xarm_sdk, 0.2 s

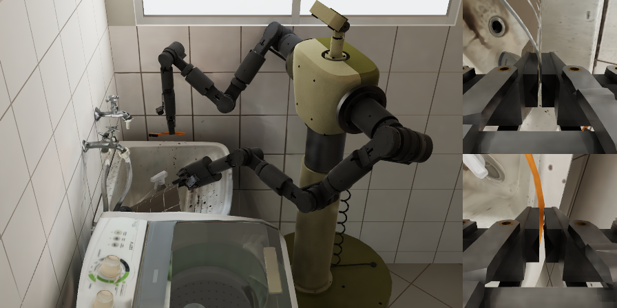R 443 -479 367, -4 -14 -99, -15 -98 14, 4. L 500 -186 317, 49 -62 -62, 46 -42 78, 2. Camera 871 1411 1560, -28 -78 -56, -94 34 0
right.set_servo_cartesian([442.6, -479.1, 367.4, 171.8, 1.0, -8.6])
right.set_gripper_position(43)
left.set_servo_cartesian([499.6, -185.7, 317.4, 128.5, 4.5, 41.9])
left.set_gripper_position(26)

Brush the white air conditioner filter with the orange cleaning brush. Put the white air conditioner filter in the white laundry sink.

right.set_servo_cartesian([439.8, -486.2, 359.8, 171.7, 0.9, -10.6])
right.set_gripper_position(0)
left.set_servo_cartesian([500.5, -186.5, 312.2, 128.5, 4.2, 41.6])
left.set_gripper_position(0)
